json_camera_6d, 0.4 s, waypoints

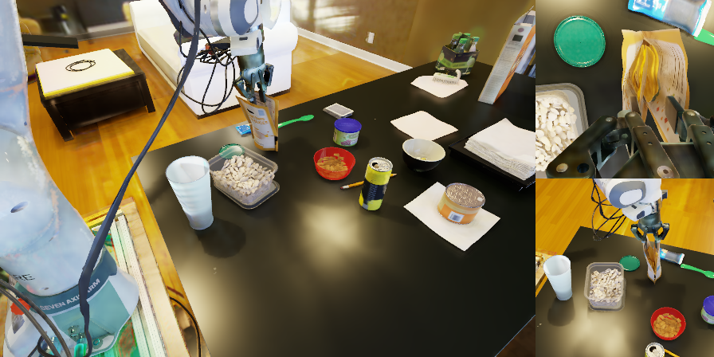R -30 -234 869, 12 70 70, 74 -53 41, 33. Camera 568, -3 -75 -66
{"arm": {"position": [-0.030, -0.234, 0.869], "rotation": [-0.662, -0.474, 0.581, 0.740, -0.535, 0.407], "gripper": 0.033}}

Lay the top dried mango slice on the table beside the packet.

{"arm": {"position": [-0.029, -0.221, 0.881], "rotation": [-0.662, -0.473, 0.582, 0.742, -0.526, 0.415], "gripper": 0.033}}
